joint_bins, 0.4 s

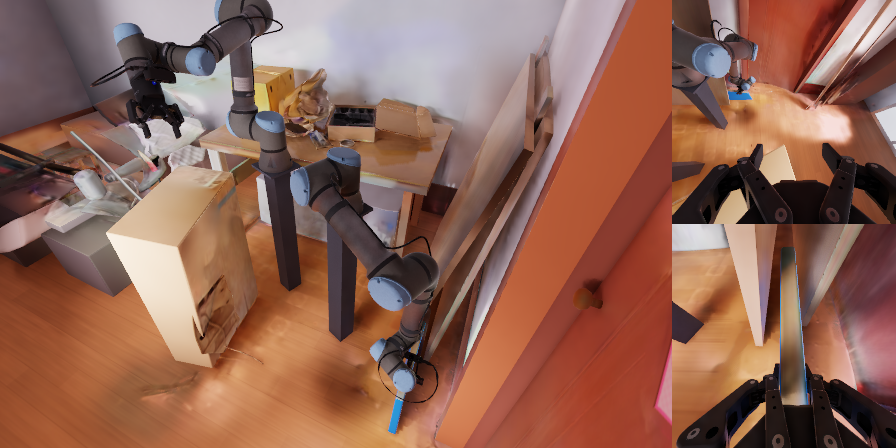R joints -181 -203 -68 -16 120 -119, -3 -639 156, 53 23 -81, 39 -92 -1, 36. L joints 111 -82 -111 -53 121 278, -471 33 1133, -14 -63 -76, -91 -21 35, 88. Camera -721 -981 1541, 53 58 -62, 74 -67 0

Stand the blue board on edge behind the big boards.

128 129 127 128 128 128 1 128 128 128 128 128 128 255
